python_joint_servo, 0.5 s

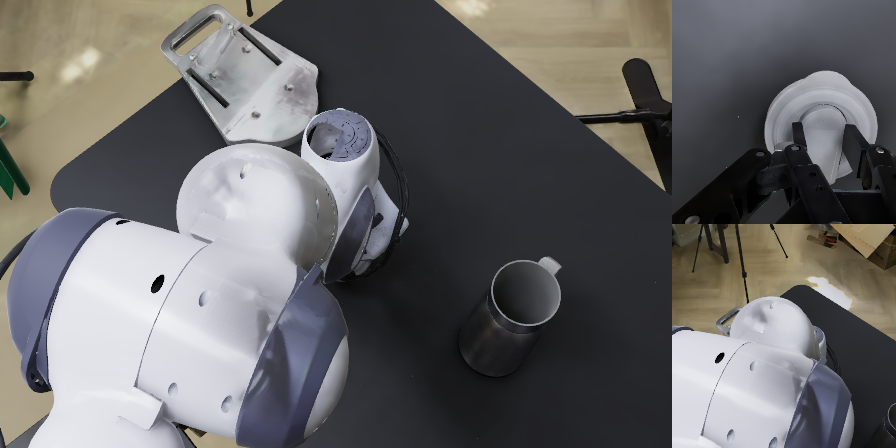R joints 26 35 2 -125 -3 161 71, 487 259 50, 2 1 -100, 66 75 1, 34. Camera 199 -67 1169, 25 29 -92, 76 -65 0
arm.servo_j([0.446, 0.605, 0.040, -2.184, -0.049, 2.810, 1.234])
arm.gripper.move(0.034)

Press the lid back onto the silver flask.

arm.servo_j([0.435, 0.541, 0.047, -2.206, -0.039, 2.748, 1.228])
arm.gripper.move(0.000)
